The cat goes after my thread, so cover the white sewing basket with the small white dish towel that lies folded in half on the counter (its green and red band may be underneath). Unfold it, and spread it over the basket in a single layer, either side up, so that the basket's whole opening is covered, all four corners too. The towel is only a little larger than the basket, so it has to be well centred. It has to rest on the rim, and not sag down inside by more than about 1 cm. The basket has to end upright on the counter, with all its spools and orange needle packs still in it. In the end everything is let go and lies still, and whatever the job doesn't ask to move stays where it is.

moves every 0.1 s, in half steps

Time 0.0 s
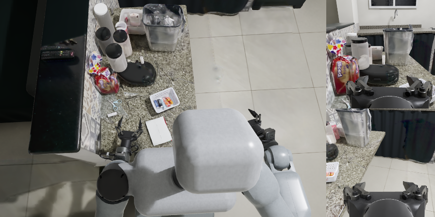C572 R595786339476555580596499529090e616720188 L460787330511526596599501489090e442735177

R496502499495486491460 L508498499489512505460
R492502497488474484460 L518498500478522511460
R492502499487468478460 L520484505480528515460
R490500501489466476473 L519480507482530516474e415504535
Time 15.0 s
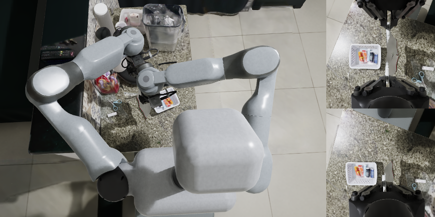C572 R484770344495599511409500459009e575663337 L472767372506599488408501460009e414660316

R497502506 L497502504
R497502504
hold
hold
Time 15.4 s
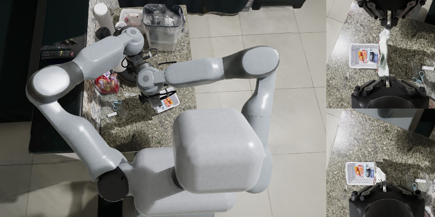C572 R484770344495599511409500459009e575663338 L472767372506599488408501460009e415660316

hold
hold
hold
hold
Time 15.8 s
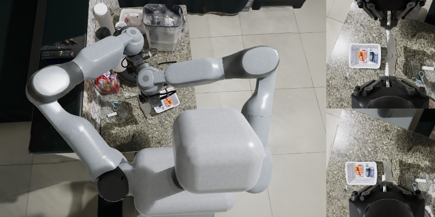C572 R483770344495599511409500459009e575663338 L472767372506599488408501460009e415660316

hold
hold
hold
hold
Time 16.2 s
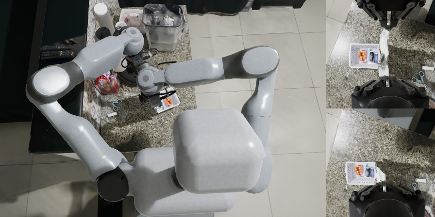C572 R483770344495599511409500459009e575663338 L472767372506599488408501460009e415660316

hold
hold
hold
hold
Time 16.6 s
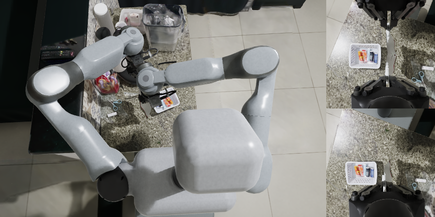C572 R483770344495599511409500459009e575663338 L472767372506599488408501460009e415660316

hold
hold
hold
hold
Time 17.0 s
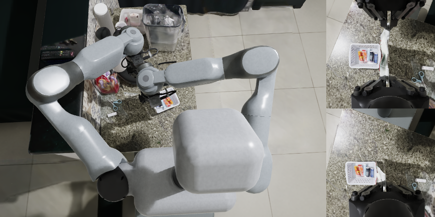C572 R483770344495599511409500459009e575663338 L472767372506599488408501460009e415660316

hold
hold
hold
hold
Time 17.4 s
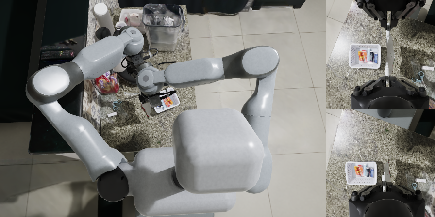C572 R483770344495599511409500459009e575663338 L472767372506599488408501460009e415660316

hold
hold
hold
hold
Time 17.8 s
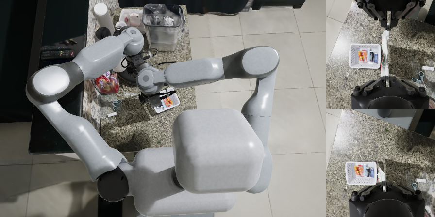C572 R483770344495599511409500459009e575663338 L472767372506599488408501460009e415660316

hold
hold
hold
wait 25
R505524505500502500500 L507524505500502500500
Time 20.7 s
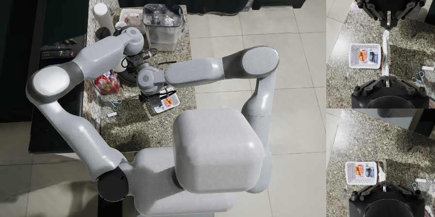C572 R483771344494599511409499459008e576663338 L472768373506599488408501460009e415661317

R513546510500504500500 L515548510500504500500
R540540516 L538542517
R564520523 L557520524
R551506523 L549502523
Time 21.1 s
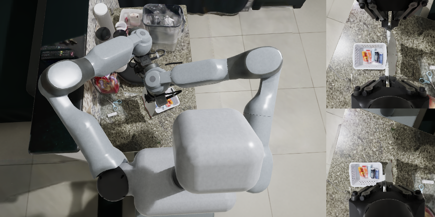C572 R491777348495599511408500460008e581666338 L480774376506599487408500462009e422664323

R553508523 L547506523
R561510524 L555512528
R557510524 L553510523
R553518523 L547516525
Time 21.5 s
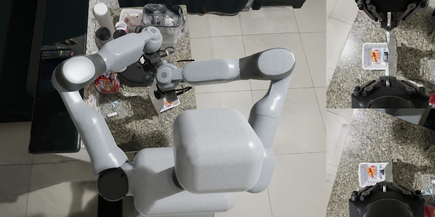C572 R500779352495599511408500460008e590667337 L490776380506599488408501462009e431666328

R557528524 L553526527
R552526517 L548526519
R546532514 L542532518
R542540516 L537538521
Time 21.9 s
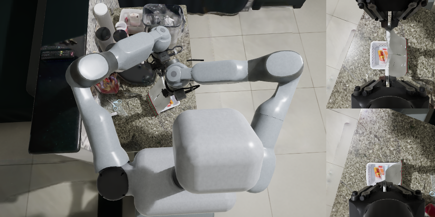C572 R509785356495599512409500460008e597671336 L499782384506599488408501462009e438671333

R543544512 L536540515e523550521
R525526505 L521522511e502540512
R518520502 L517518508
R517520506 L515518510
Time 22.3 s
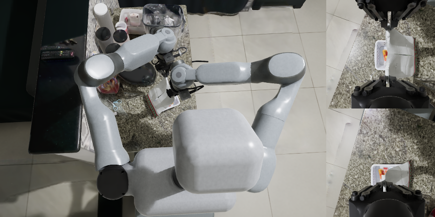C572 R514790358495599511408500460008e601674336 L503787386506599488408501462009e442678336

R520524505 L515522508
R516520504 L513518506
R514516504 L509514505e499528506
R512514504 L507512505e495530505
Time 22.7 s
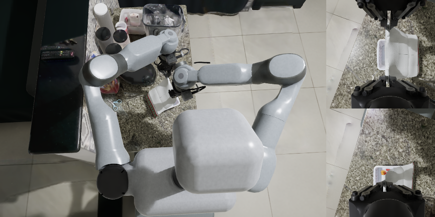C572 R516794359495599511408500460008e603676336 L506791387506599488408500462009e444682337

R512512504 L510512503
R509512505 L509510505
R509512505 L509510505
R510510503 L506508503
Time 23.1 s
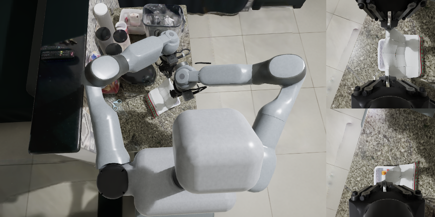C572 R518796359495599511408500460008e603678336 L507793388506599487408501462009e444685338

R506504501 L504504503e496514501
Le494512501
hold
hold
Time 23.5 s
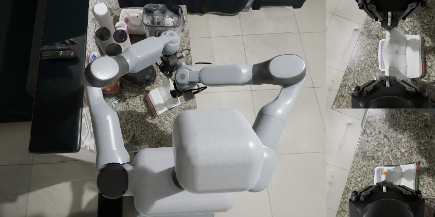C572 R518796360495599511408500460008e604678335 L508793388506599488408501462009e443686338

hold
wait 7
R485484494 L485482494
R469466488 L469466488
R448442481 L454442482
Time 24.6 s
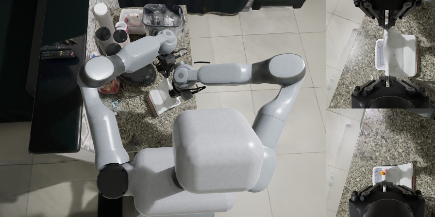C572 R515792358495599510408499462008e602675336 L503789386506599487408501461009e439683337

R440432478 L451432477
R442430480 L454430480
R450434483 L460436480
R482460498 L491460493
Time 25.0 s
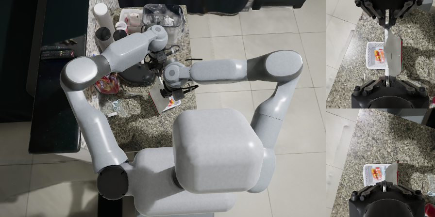C572 R506780354495599510408499461008e596669336 L494777383506599488408501461009e431676332

R511482510 L519482507e526476504
R538512517 L543512514e550492517
R547530523 L545530522
R546546516 L542546518
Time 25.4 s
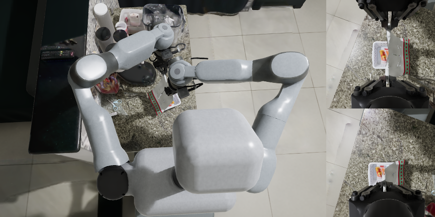C572 R512782358495599512408500460008e601670334 L502779386506599488408501462009e437675334

R537546511 L533546513
R529540508 L523538511
R516522504 L513520506
R512518504 L511518506
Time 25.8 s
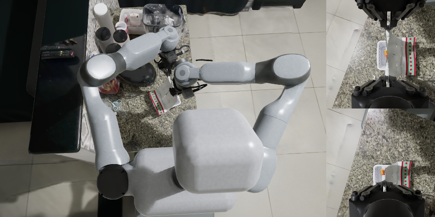C572 R517789359495599511408500460008e604674334 L506785387506599488408501461009e443680337

R509518505 L511520506
R514522504 L512522504
R512518504 L510518503
R509514505 L508514503e501524504
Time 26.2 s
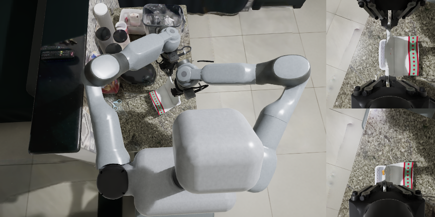C572 R519792360495599511408500460008e605676334 L508789388506599488408501461009e445682338

R507514505e500496498 L508514501e499524504
R508514503e498496500 L510512501
R509512505 L508512503
R503508505 L508510503
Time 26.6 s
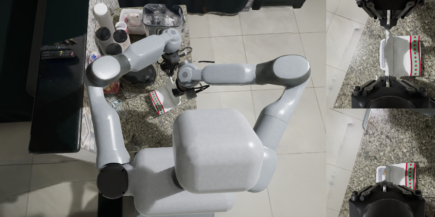C572 R520794360495599511408500460008e606676334 L509791389506599488408501461009e445685339

R502506502 L506504501
hold
hold
hold
R465470487502502500500 L468470486500502500500
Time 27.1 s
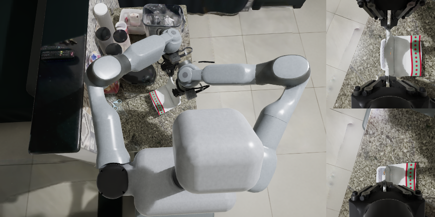C572 R520794360495599511408500462008e604675334 L509791388506599488408501462009e444685338

R431440470 L433440473
R402420462 L410424466
R402424460 L413428460
R406426461 L417428460
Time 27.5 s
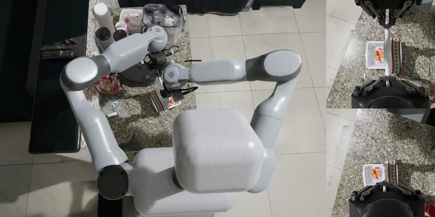C572 R504781353495599511407499463008e593668336 L492777382506599488408501462009e428675331

R410424464 L418428463e435434445
R421434469 L430438468e451436447
R431446476 L437448473
R448484481 L455488478
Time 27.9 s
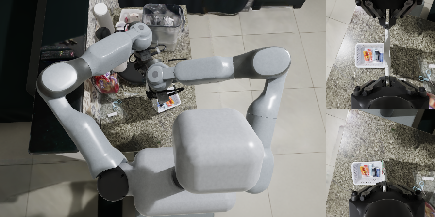C572 R490770348495599511407500462008e582662336 L479766377506599488408501462009e418666322

R458514484 L466518483
R487540492 L489542490e506498503
R508550501 L508550499e522502515
R541540512 L535538511
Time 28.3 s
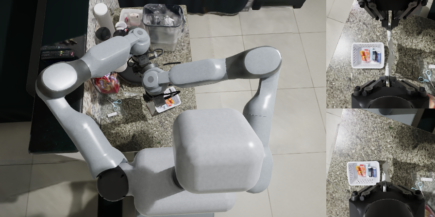C572 R489776347495599512408500461008e579664338 L478773376506599488407501462009e419666322

R558526520 L554526521
R567518527e569524495 L565516527
R565516525e567524495 L561514526
R543510514 L538508517
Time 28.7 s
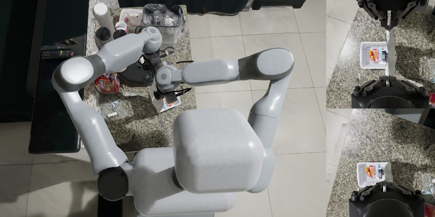C572 R500780352495599512408500461008e590668337 L490777380505599488407500462009e429669329

R535510511 L532510514
R533512511 L530512514
R535514511 L535514511
R527512510 L527512510
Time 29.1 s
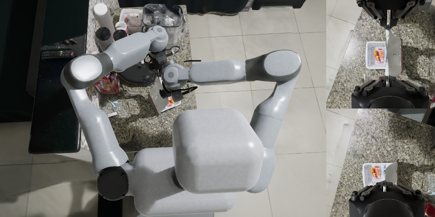C572 R506782354495599512408500461008e595669336 L495779383505599488407500462009e434671332

R519512507 L521510509
R516510504 L515510506
R514510504 L513510506
R512510504 L512510504
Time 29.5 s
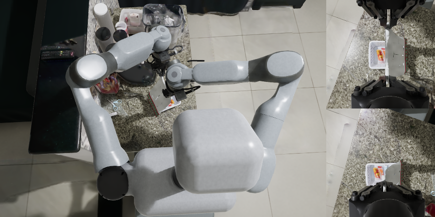C572 R509784356495599512408500461008e598671336 L498781384505599488407500462009e437672333

R512510502 L512508504
R510508501 L512508504
R510508501 L512508504e501518506
R506504501 L508504501e495516503
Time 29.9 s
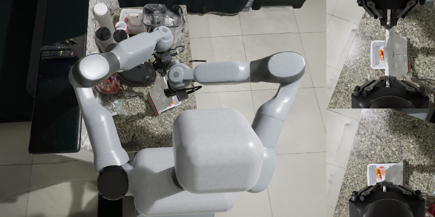C572 R511785356495599512408500461008e599672335 L500782385506599488407501462009e438674334

L504502499
hold
hold
hold
hold
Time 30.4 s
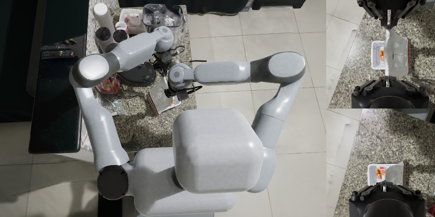C572 R511785356495599512408500461008e600672335 L500782385506599488407501462009e438675335

hold
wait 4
R519510509 L519508509
R538518515 L538518517
R533516511 L531514510
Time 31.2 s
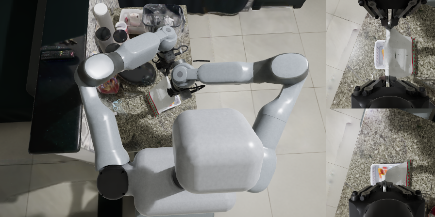C572 R515787358495599512408500461008e603673334 L504784387506599488407500462009e442678336

R527518508 L525516509
R525520509 L525518511
R529524508 L529522508e521532511
R520516505 L519512507e507526507
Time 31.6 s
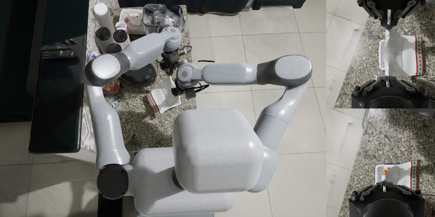C572 R520791360495599512408500461008e606675333 L509788388506599488407500462009e446681338

R516514504 L515512506
R513514506 L513510506
R514514504 L514512504
R511512506 L511510506
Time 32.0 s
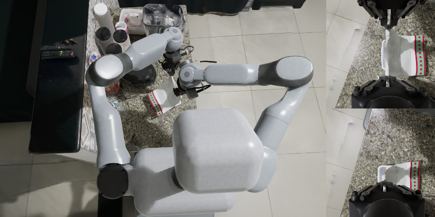C572 R522793361495599512408500461008e608676333 L511790389506599487408500462009e448684339

R511512506 L511510506
R511512506e500494498 L511510506e503520505
R512512504e500492498 L512510504e503522505
R510506503 L510506501
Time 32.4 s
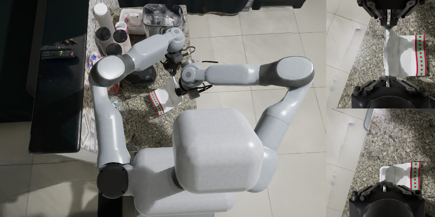C572 R524795361495599512408500461008e608676333 L513792390506599487408501462009e449687340

R504502503 L504500503
hold
hold
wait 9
R511528506 L511528506500502498500
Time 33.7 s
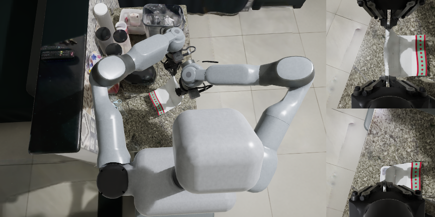C572 R524796362495599512408500461008e609677333 L514792391506599488407501462009e450688340

R523554509 L523556509
R528558504 L522560503500500498500
R533556507 L525556509503498496500
R539558513 L532556516503498494500e520558503
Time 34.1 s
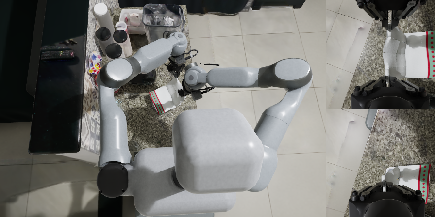C572 R529806365494599513408500461008e610682333 L519803393508599490407504463009e454695341

R533544507 L525542507e514552502
R526542502e502510500 L522540505499498494500
R521546507e497512504 L523544511503500492500
R531550508 L523550507503500494500
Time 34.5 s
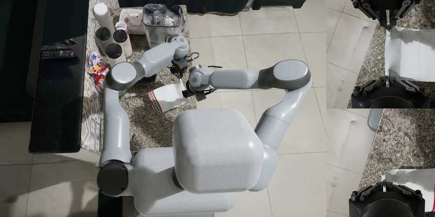C572 R534815366495599512408500461008e612685333 L524812395512599491407508463009e458705341

R527544506 L522544505501500496500
R524542505 L519542507
R520542505 L513542506
R516536500 L514534504
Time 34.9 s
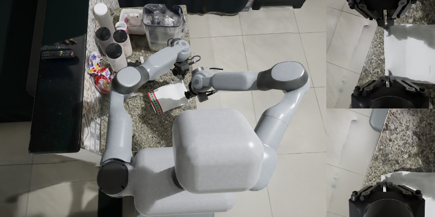C572 R538822368495599512408500461008e612689334 L527819397512599492407508464009e461713340

R503524494 L503522496
R489514488e483498510 L493512491496496499500e498504500
R483508490e478494511 L485506494497498504500e501484504
R485506494 L486504496
